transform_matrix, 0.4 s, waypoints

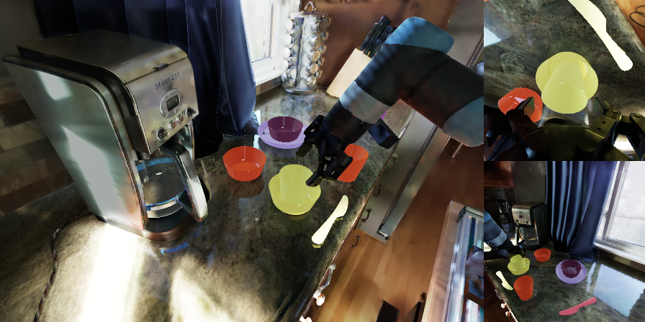R 418 126 109, 38 23 -90, -70 70 -12, 85. Camera 251 516 429, 54 -59 -60, -74 -67 -1
matrix: -0.604 -0.702 0.378 0.418 -0.674 0.703 0.230 0.126 -0.427 -0.116 -0.897 0.109; gripper: 0.085

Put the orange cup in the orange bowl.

matrix: -0.825 -0.545 0.150 0.387 -0.555 0.831 -0.036 -0.005 -0.105 -0.113 -0.988 0.113
